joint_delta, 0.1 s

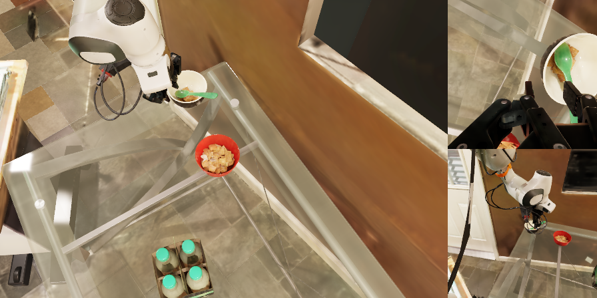R joints -13 19 14 -123 8 148 29, 601 39 123, 10 16 -98, 55 81 19, 39. Camera 708 -571 971, 3 45 -89, 100 -6 0

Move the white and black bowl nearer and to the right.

R517561492524485537513499
